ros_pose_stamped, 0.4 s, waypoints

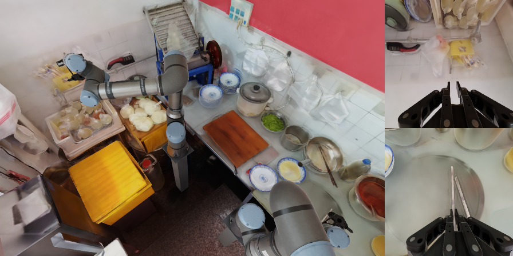R 287 -572 41, 38 -1 -92, -1 -100 0, 9. L -286 890 533, -2 90 -43, -100 0 5, 20. Camera -339 -279 1207, 36 45 -82, 78 -63 0
right_pose: {position: {x: 0.2867, y: -0.5724, z: 0.0415}, orientation: {x: 0.981, y: -0.003, z: 0.196, w: 0.002}}
right_gripper: {position: 0.0086}
left_pose: {position: {x: -0.2863, y: 0.8902, z: 0.5332}, orientation: {x: -0.587, y: 0.608, z: 0.392, w: 0.363}}
left_gripper: {position: 0.0204}

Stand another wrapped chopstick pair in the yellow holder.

right_pose: {position: {x: 0.2873, y: -0.5723, z: 0.0473}, orientation: {x: 0.981, y: -0.003, z: 0.195, w: 0.002}}
right_gripper: {position: 0.0005}
left_pose: {position: {x: -0.2864, y: 0.8902, z: 0.5330}, orientation: {x: -0.587, y: 0.607, z: 0.393, w: 0.364}}
